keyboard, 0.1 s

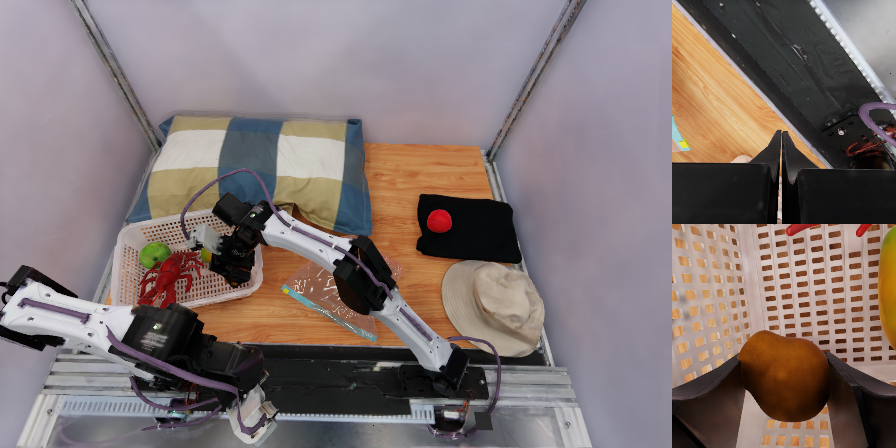R -240 844 388, -59 78 -21, -14 16 98, 55. L -141 718 127, 38 92 -10, -68 20 -71, 0. Camera 919, 2 84 54, 100 -2 0

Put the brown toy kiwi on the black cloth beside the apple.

R> d4 f4 s2 k1 l2 x41
